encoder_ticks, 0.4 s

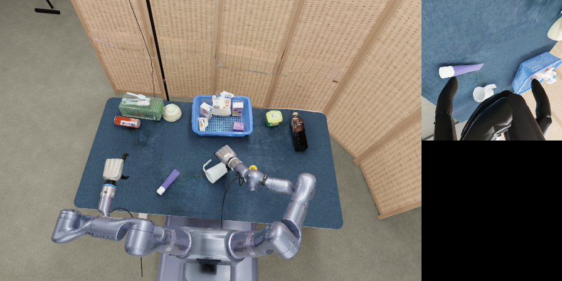R joints 55 -91 42 -104 8 47 -122, 421 -49 100, -26 22 -94, 77 63 -7, 89, tips -37 79 129, -49 152 135, -46 76 90, -56 72 72, -63 75 51. L joints -7 -66 -4 -94 82 82 4, 348 431 176, 41 -54 -73, 89 4 46, 96, tips 30 74 132, 43 155 135, 39 78 82, 46 79 64, 56 80 46. Camera -110 17 1359, 47 1 -88, 4 -100 2
2668,1017,2523,863,2144,2582,664,89,-37,79,129,-49,152,135,-46,76,90,-56,72,72,-63,75,51,1963,1299,2005,984,2978,2982,2097,96,30,74,132,43,155,135,39,78,82,46,79,64,56,80,46

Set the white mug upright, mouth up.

2687,922,2485,811,2008,2758,657,96,-37,79,129,-49,151,135,-46,76,90,-56,72,72,-63,75,51,1963,1299,2005,984,2978,2982,2097,95,30,74,132,43,155,135,39,78,82,46,79,64,56,80,46
